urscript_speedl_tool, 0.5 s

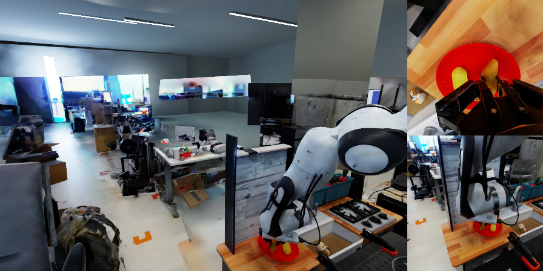R 323 700 761, 7 98 18, -96 2 27, 21. Camera 841, 0 23 97, 100 0 0

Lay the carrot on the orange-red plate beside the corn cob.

speedl(in_tool([0.001, 0.001, 0.001, -0.01, 0.01, 0.00]), a=5)
rq_move(112)
